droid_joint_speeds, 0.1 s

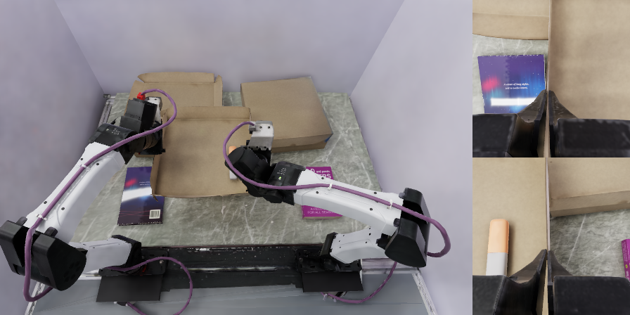R joints 61 80 64 -30 54 39, 270 -67 220, 91 -3 -42, -2 -100 2, 2. L joints -19 74 69 -48 -12 -15, 308 230 208, 63 1 -77, 1 -100 0, 2. Camera -122 7 858, 51 -3 -86, -2 -100 2

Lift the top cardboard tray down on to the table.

[0.34, -0.35, -0.14, -0.63, 0.21, 0.50, 1.00, -0.52, -0.24, -0.11, -0.27, -0.25, -0.45, 1.00]
